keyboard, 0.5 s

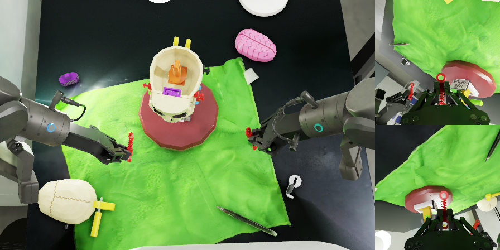R 125 771 223, -53 84 7, -39 -17 -90, 8. L -117 772 194, 64 77 -7, -52 49 70, 8. Camera 891, 0 95 31, 100 0 0

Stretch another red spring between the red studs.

R> a16 r11 w18 i4 q3 j7 x8 L> r11 w20 i6 e7 l5 x8
